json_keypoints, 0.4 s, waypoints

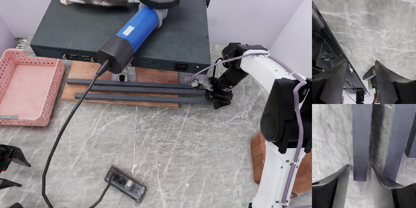R 424 -259 22, -5 33 -94, 100 3 -4, 34. L 131 328 102, -3 -9 -100, 99 -16 -1, 47. Camera 2 -3 700, 51 -4 -86, 1 -100 6
{"right": {"points": [429.5, -299.2, 134.7, 397.1, -260.0, 22.7, 451.2, -258.5, 20.6]}, "left": {"points": [134.3, 339.4, 221.4, 164.1, 322.5, 101.6, 98.0, 333.6, 102.3]}}

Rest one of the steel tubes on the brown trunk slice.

{"right": {"points": [427.1, -285.2, 138.9, 398.8, -244.0, 26.5, 452.6, -244.1, 25.8]}, "left": {"points": [134.3, 339.4, 221.4, 164.3, 322.4, 101.6, 97.7, 333.7, 102.3]}}
